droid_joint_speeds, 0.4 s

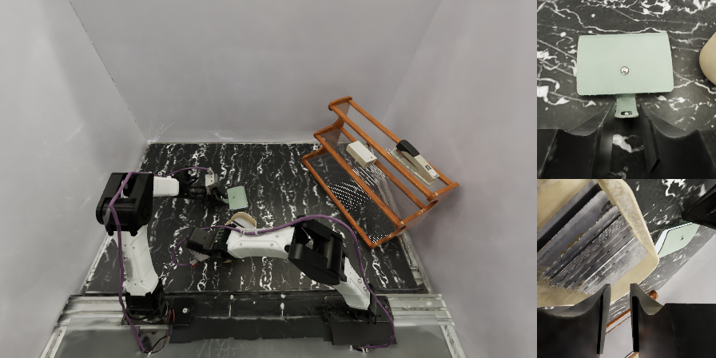R joints 73 124 90 -38 33 -49, 240 88 63, 59 10 -80, 70 42 57, 21. L joints -2 121 65 -9 63 61, 403 152 21, 18 -89 -41, -98 -20 1, 25. Camera -110 -20 812, 62 -2 -79, -1 -100 1

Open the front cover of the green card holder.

[0.00, 0.00, 0.00, 0.00, 0.00, 0.00, 0.77, 0.00, 0.00, 0.02, -0.01, 0.00, 0.00, 0.59]
